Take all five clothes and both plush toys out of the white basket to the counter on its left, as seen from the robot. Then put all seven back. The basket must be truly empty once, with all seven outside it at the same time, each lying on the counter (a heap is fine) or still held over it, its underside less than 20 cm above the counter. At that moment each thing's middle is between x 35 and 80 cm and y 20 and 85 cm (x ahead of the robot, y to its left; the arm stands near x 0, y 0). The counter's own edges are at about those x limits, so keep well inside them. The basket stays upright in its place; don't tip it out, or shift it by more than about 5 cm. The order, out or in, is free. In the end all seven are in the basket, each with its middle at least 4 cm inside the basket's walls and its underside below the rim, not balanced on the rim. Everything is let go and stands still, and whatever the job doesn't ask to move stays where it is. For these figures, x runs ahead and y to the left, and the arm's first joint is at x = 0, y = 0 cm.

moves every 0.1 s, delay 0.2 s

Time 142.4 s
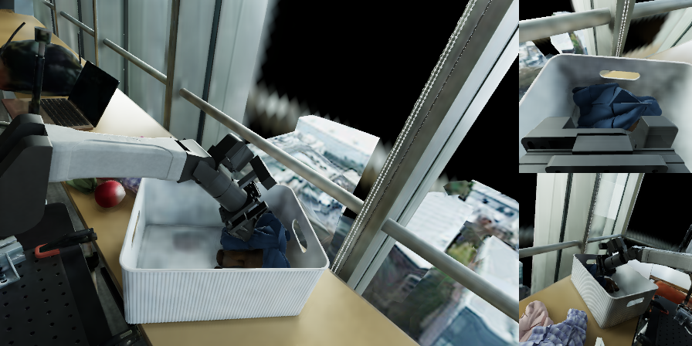C529 R521606375573565522530499405045

R459427513512500498505
R440458519507497507505
R420480523502495514508
R408489525499493517500
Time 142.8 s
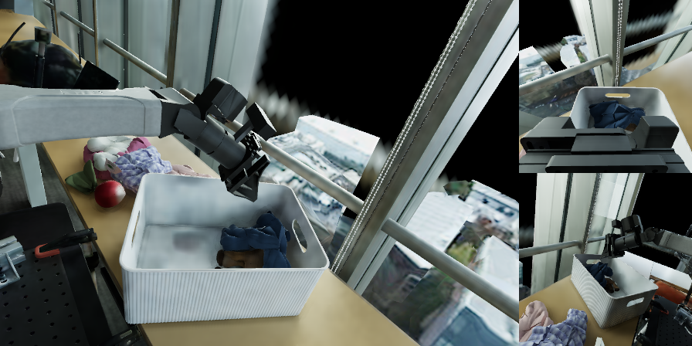C529 R516582378578555530530509405048

R403488522498493517507
R403486519498493517500
R405485516499493515507
R406484515500493514505
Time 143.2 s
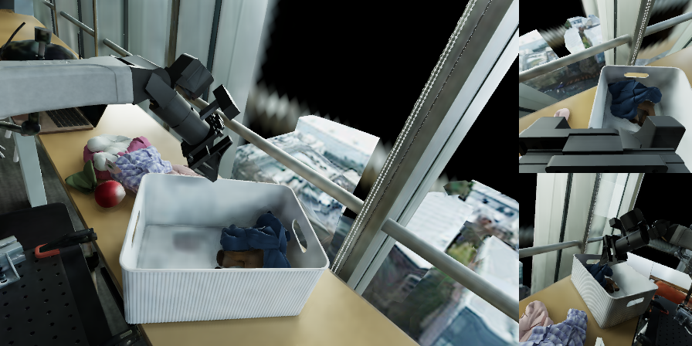C529 R486582390564569534538510408056

R406482515501492512508
R406483515502492511505
R406485516502491511507
R407489516502491511500
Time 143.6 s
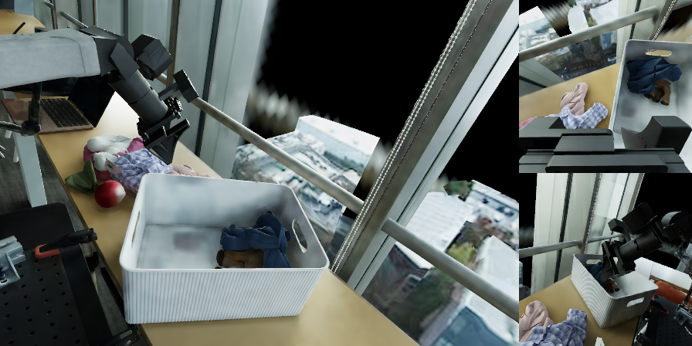C529 R458580398552576538547512412065

R416499513501493511507
R426505511500495511500
R449522505496501512500
R468541499491506513500
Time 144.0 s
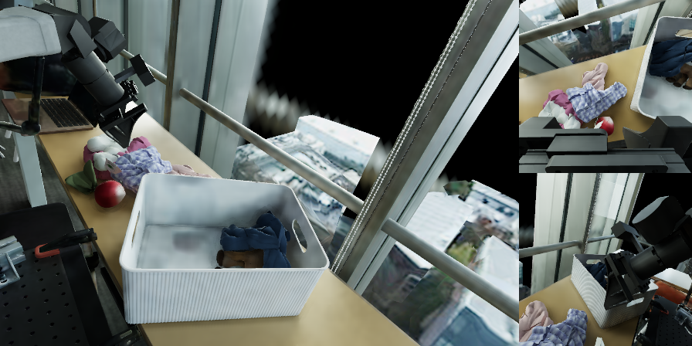C529 R431581405542580542555514418072

R487556495488509513500
R500565493486511512500
R503552492488510510500
R504538491491509508500
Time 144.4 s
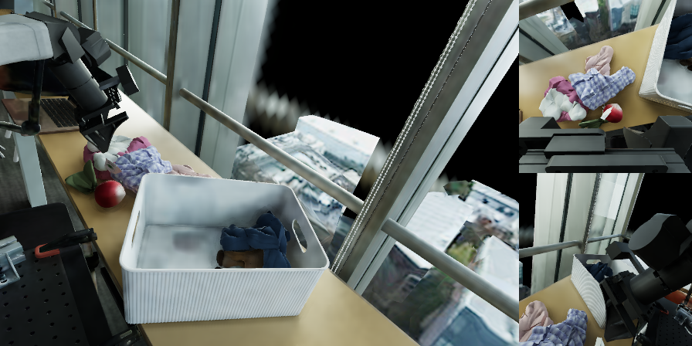C529 R424593406537587533550511414072

R501521493495506506500
R499507496499504505500
R497500499502502504500
R497499500502502503500
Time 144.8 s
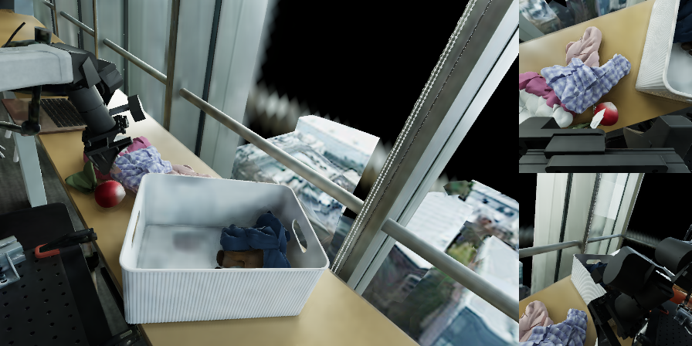C529 R426603404535591522545505411072

R498499499502502503500
R498499499502502503500
R498499499501501503500
R499498500
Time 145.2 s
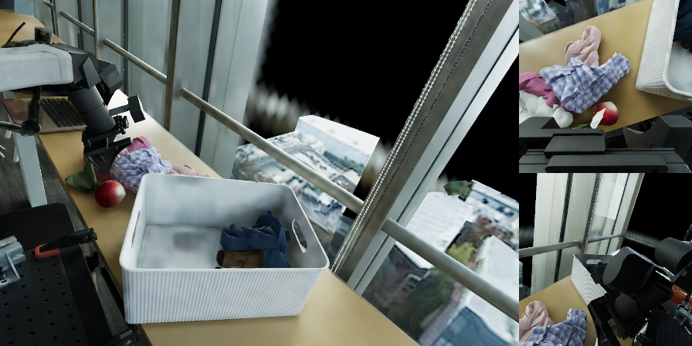C529 R426603403534591522544505410072

R499496501
R499496500
R500496500
R500496500
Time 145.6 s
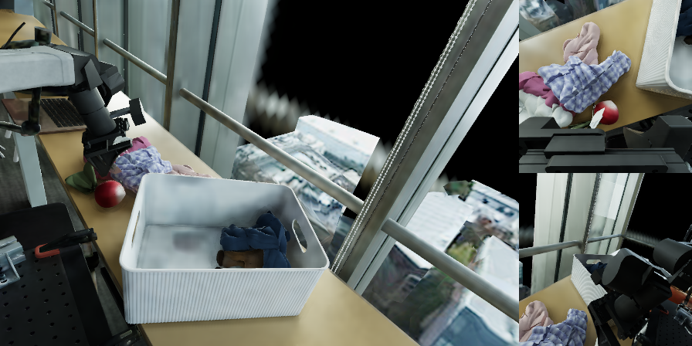C529 R425604403532592522543506410072

R500496500
R500496500
R500496500
R500495501
R501496501
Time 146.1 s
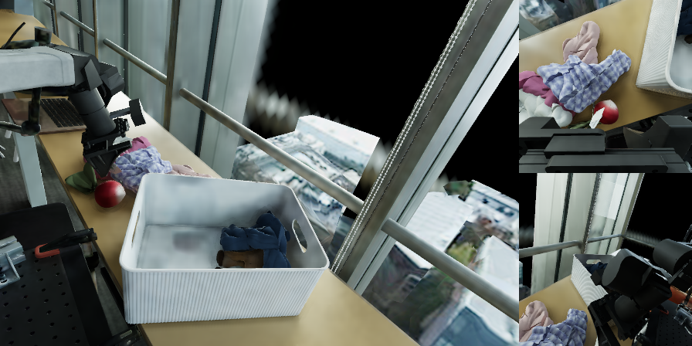C529 R425604403532592522543506410072

R500498501
hold
hold
R503507503
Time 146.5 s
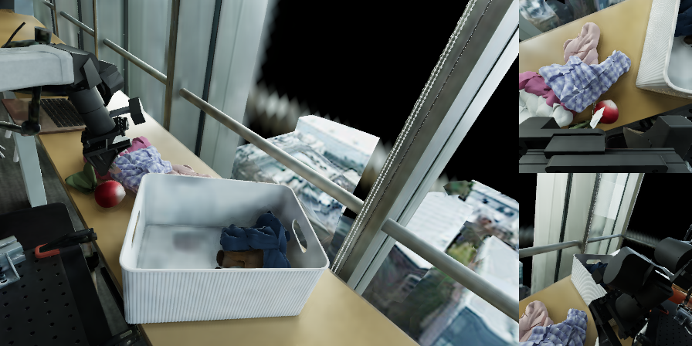C529 R425603403532592522543507410072

R505515506499501500500
R506526506498501501500
R507537506496501501500
R506548505493501502500
R504558503490501503500
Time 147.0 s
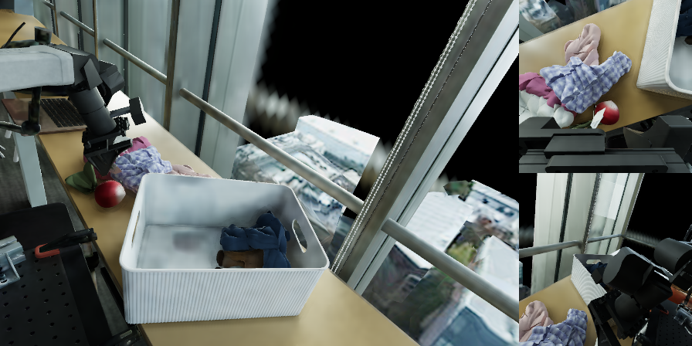C529 R426604404533591524543508410072

R501563501488500503500
R500560500489500503500
R500552501492500503500
R500547502494500502500
